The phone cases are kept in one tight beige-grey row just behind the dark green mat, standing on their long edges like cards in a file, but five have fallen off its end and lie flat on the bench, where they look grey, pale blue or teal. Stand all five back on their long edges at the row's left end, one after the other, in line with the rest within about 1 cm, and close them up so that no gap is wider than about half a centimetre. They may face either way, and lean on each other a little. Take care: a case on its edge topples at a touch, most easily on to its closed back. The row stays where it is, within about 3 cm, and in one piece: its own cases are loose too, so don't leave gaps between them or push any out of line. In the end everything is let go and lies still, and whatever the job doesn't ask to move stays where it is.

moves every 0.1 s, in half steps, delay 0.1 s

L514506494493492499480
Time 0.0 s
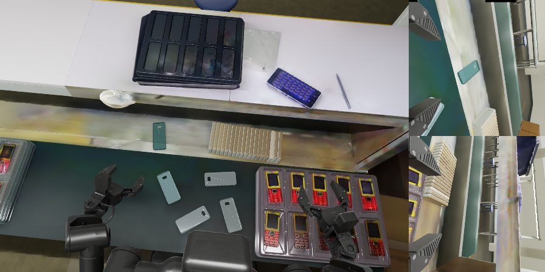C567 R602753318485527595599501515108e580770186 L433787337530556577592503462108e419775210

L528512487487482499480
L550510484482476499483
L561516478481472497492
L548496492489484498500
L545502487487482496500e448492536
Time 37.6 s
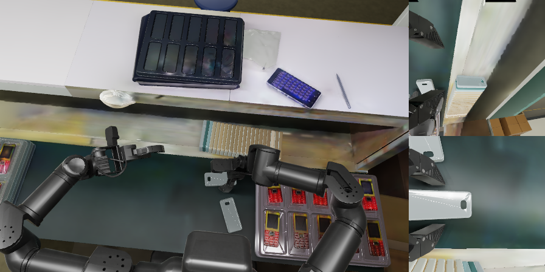C567 R522813333466594498496500600079e605712288 L460782353567566533571429499084e376718260

R500504500500500500465
R500502500500500500473
R501500501500500500485
R506468503499502501485
R507434504497506503485
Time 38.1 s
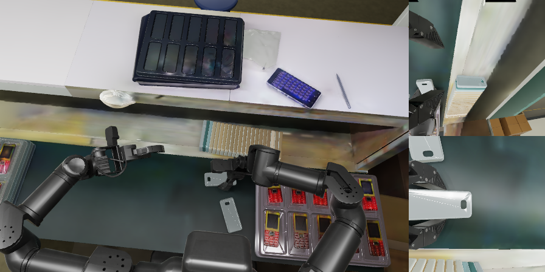C567 R522813333466594498495500600060e606713288 L460782353567566533571429499084e376718260

R487434518495522509490
R469456525488534513490
R461478524482540516490
R459484524482542516490e485544505
R459488524482540516490e485548505
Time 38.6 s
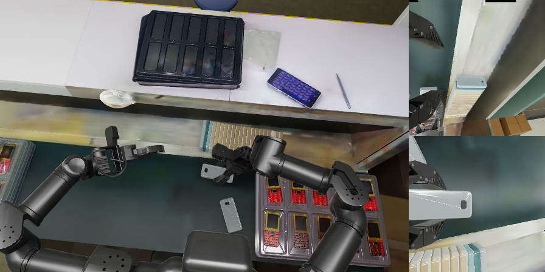C567 R517802337456590498521512597060e606713288 L460782353567566533571429499084e376718260

R454488523482540519490
R457490523481542518490
R460490520481542518490
R458488522481542518490
R460488523481540518490
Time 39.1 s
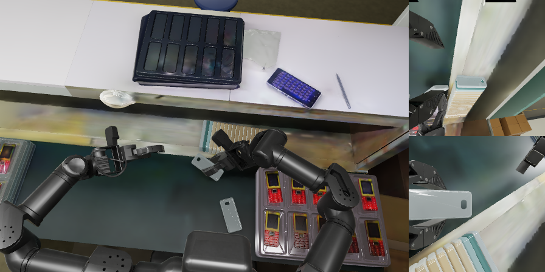C567 R508799342444583503550531581060e602722289 L460782353567566533571429499084e376718260

R459488524481540518490
R460490523481542518490e488550489
R460490520481542518490e489556485 L512478490500500500460
R458490519482542519490 L523456478500498500460
R457490520482540519490 L544456461500496500464
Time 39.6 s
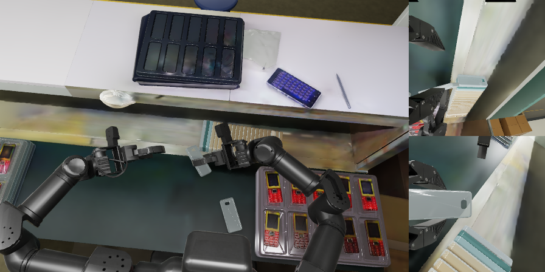C567 R497795349435574515571553547060e599733287 L461779351567567533571429500067e376717259

R457490515481540518490 L560472446500494500482
R458490516482538516490 L569510436500496500493
R460490514484536518490 L565542435499498499500
R466492510486530515490 L551550444497498500500
R473494505489522512490 L538540456
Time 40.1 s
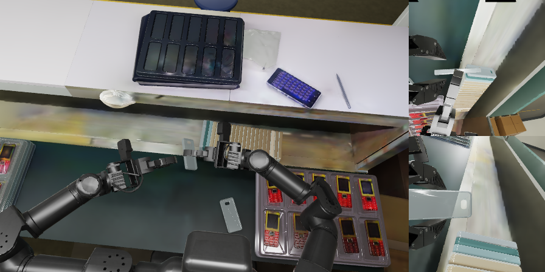C567 R488793355432568527573567513060e596742284 L474778341565566538571429502041e375715254

R485494502495510506490 L522522474
R493496499 L508510488
R497496500e497510494
R499496501e497510494
hold
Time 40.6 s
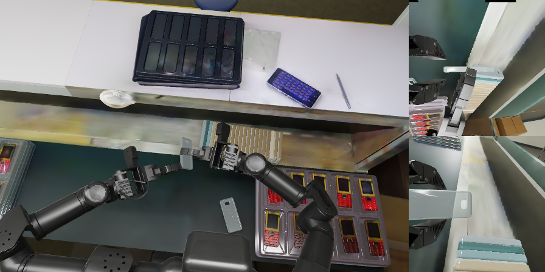C567 R485792355432567530571570503060e594746282 L479782336565567537571429503041e375716255

hold
hold
hold
hold
hold
hold
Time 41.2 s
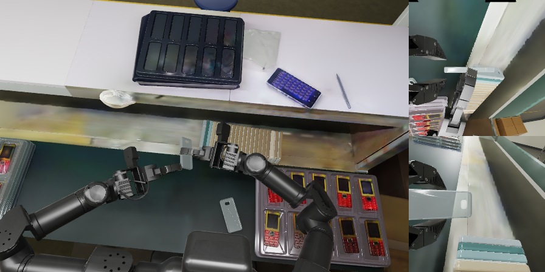C567 R485792356432567530571571503060e594747282 L479783336565567537571430503040e375717255

L514514505500498500489
L529526510499498499489
L536530508499500499492
L530530511
L517518505
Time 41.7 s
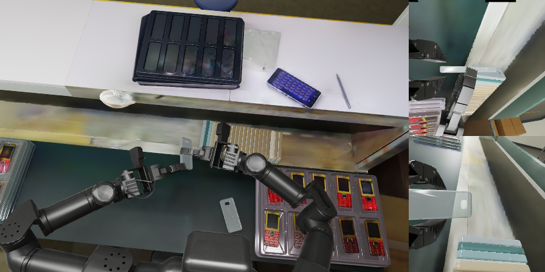C567 R485792356432567530571571503060e594747282 L484787338564566538571429504031e377721260

L504506501
L499500501500500500469
L501500501500500500469
L501500501500500500479
L500500500500500500489
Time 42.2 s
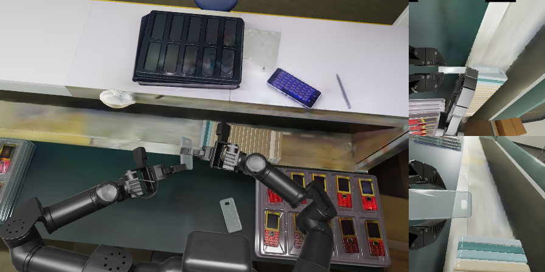C567 R485792356432567530571571503060e594747282 L486789338564567538571429504011e378723262

R500498500500500500525 L500500500500500500489
R501498499500500500525 L500500500500500500489
R529480489500500500521
R556462481500500500508
R576466461502498491505 L505504510500504508490
